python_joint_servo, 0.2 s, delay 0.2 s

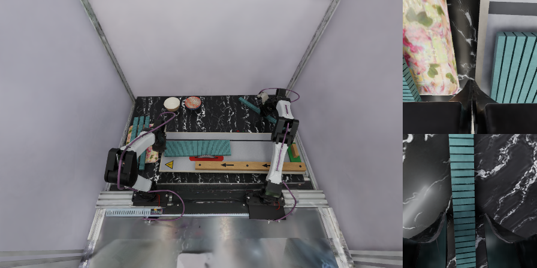R joints -14 152 135 -44 -27 -55, 596 -394 22, 53 34 -78, 70 -70 17, 47. L joints -10 82 48 -40 -9 -11, 256 283 59, 31 10 -94, 6 -99 -9, 0. Camera -219 7 979, 54 3 -84, 3 -100 -2
right.servo_j([-0.239, 2.650, 2.349, -0.768, -0.474, -0.952])
right.gripper.move(0.047)
left.servo_j([-0.181, 1.427, 0.837, -0.691, -0.156, -0.190])
left.gripper.move(0.000)

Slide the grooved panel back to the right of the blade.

right.servo_j([-0.238, 2.649, 2.344, -0.770, -0.477, -0.955])
right.gripper.move(0.048)
left.servo_j([-0.475, 1.571, 0.974, -0.785, -0.340, -0.516])
